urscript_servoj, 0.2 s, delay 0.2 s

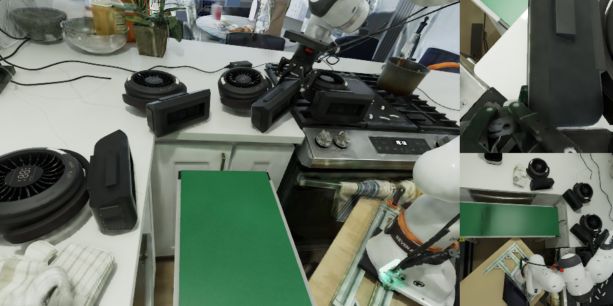R joints -47 7 24 -112 20 109 57, 527 -143 122, 0 40 -92, 100 1 0, 74. Camera 180 637 486, 44 -64 -63, -74 -66 15
servoj([-0.8285, 0.1239, 0.4183, -1.9634, 0.3451, 1.9001, 0.9974])
rq_move(42)

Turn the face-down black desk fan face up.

servoj([-0.8547, 0.2456, 0.4157, -1.9158, 0.4593, 1.8412, 0.9234])
rq_move(156)
